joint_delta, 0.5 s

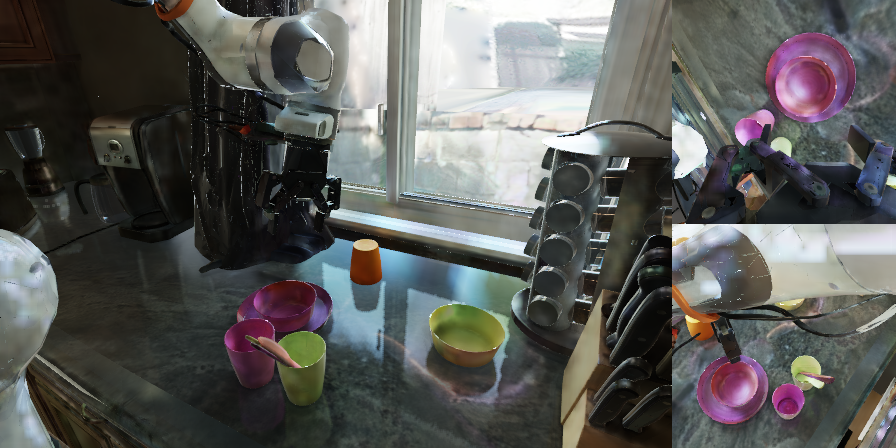R joints 18 -1 -23 -130 6 116 110, 451 -15 188, -23 12 -96, 85 -46 -26, 88. Camera -12 -356 457, 80 45 -41, 47 -88 -4

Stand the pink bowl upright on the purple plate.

done
